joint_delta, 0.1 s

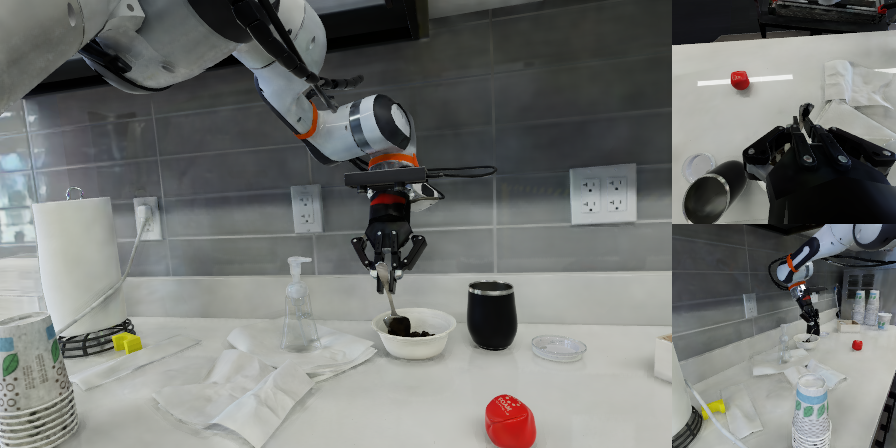R joints 4 47 -13 -67 0 83 -15, 605 -78 147, -52 -9 -85, -13 99 -2, 13. Camera -14 -311 328, 88 45 -11, 45 -89 -7

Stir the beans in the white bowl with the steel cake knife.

R497478502467502522486487
